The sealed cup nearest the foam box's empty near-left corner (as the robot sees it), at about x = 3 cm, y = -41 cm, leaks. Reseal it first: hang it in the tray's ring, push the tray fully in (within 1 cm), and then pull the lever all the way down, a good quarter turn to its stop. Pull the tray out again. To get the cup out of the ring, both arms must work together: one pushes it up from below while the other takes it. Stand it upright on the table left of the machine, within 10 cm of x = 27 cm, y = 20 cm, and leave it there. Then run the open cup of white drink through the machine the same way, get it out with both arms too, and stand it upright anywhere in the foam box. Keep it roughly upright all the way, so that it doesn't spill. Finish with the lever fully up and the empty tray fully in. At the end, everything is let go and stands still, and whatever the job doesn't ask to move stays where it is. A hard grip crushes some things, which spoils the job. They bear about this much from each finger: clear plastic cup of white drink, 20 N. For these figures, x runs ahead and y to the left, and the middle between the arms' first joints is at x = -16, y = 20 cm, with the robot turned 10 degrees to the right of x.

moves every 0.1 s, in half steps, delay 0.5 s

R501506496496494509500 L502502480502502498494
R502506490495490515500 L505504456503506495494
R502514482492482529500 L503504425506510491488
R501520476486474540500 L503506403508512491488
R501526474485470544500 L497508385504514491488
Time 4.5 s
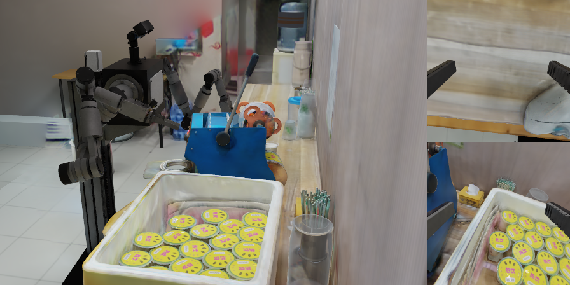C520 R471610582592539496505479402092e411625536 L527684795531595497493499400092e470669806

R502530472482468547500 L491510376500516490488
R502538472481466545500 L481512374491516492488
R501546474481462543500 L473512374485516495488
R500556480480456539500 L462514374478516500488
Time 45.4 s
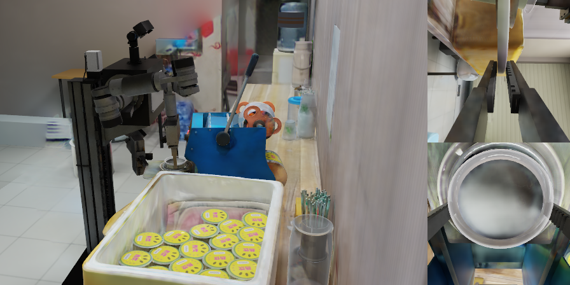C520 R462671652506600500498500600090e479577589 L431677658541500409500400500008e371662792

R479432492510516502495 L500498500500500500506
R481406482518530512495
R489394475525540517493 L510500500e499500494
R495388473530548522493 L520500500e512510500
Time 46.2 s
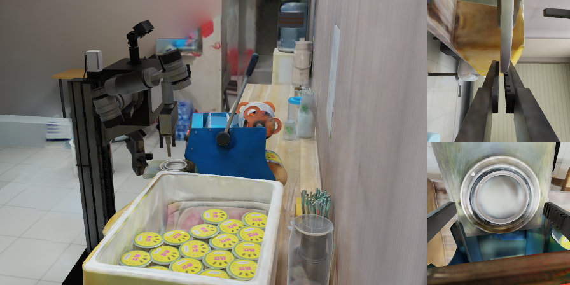C520 R457654650501600509513491599087e470570576 L432678658541500409500400500005e372662793

R541418449539540530493 L559498502500494500500
R552428445543538531493 L565498503500492498500e518508483
R563440439545534532493 L565494501498490498500e499498475
R575444434547532532493 L565496501498488502500
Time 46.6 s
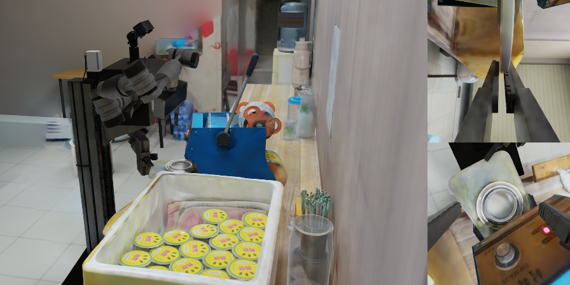C520 R458630644490593535550474583078e450573552 L438678658541500409500400500005e381669795

R577450434546530534493 L565498503500488500500
R581450435547530532493 L565496503498488500500
R586444446542534533493 L561496502498486500500e476484458
R588440457538538534493 L556496503498486500500e469480453
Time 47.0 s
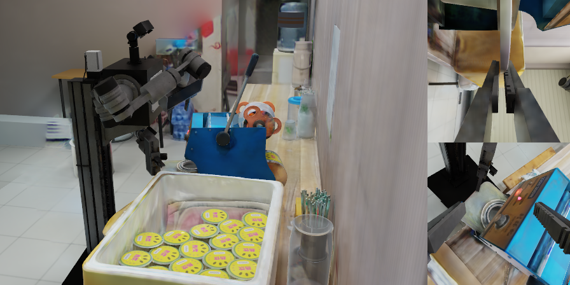C520 R468613633485574565577467554068e434583539 L450678658545500411500400500005e392676795

R591434474530544535493 L548498504500486500500
R590430488523546535493 L542498502500488500500
R589424504516548534493 L532498502498490500500
R589422516509550535495 L524498501500492500500
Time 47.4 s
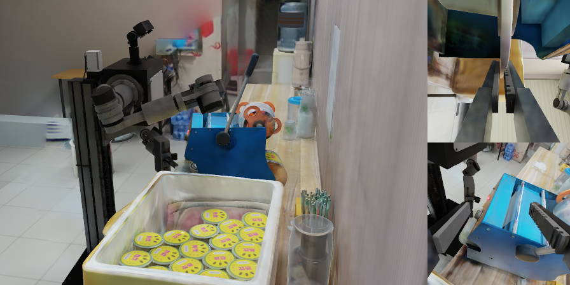C520 R486601619490544589594475523059e430590537 L464678659553500415500400500005e394676790

R585420521505550534500e513478507 L514498501e498496489
R585422523503550533500e525470515 L505498503
R574458548502532521495
R559492571500516508495
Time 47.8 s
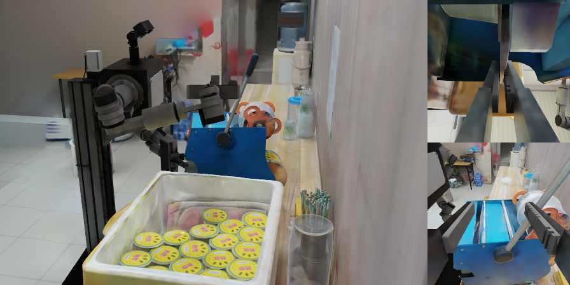C520 R506587614513524596599502486050e431590537 L474678659561500421500400500005e389673782

R539508561499506504493
R522510541500500500493
R483498521493492494493
R448486506486482487493
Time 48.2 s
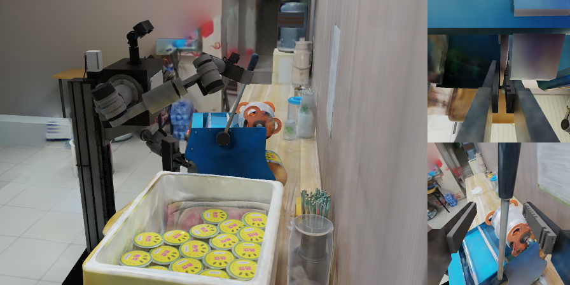C520 R525571619541527587584528453046e434585539 L476678659563501422500400499005e388671779

R414478499480472476493
R388480498476464467494
R366492497472456456500
R354506497470450447500
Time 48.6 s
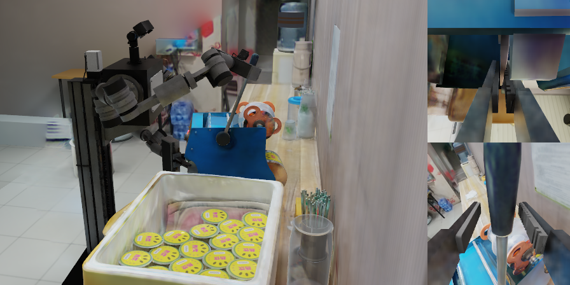C520 R531572630543529585581529449038e439582542 L476678659563501422500400500005e388671779

R348528496472444439500
R346546495473440433500
R356568493479442434500
R362586495482440437500
